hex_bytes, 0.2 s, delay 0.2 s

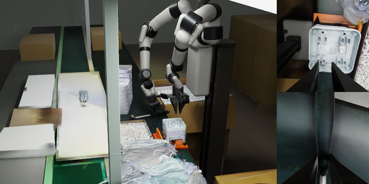R 96 925 1916, 16 99 7, 42 -1 -91, 17. L 206 770 1617, 3 99 -13, -97 0 -25, 19. Camera 944, 0 38 93, 100 0 0

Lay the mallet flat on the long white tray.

80F7F67B0800800800FFF800800800800800800C60
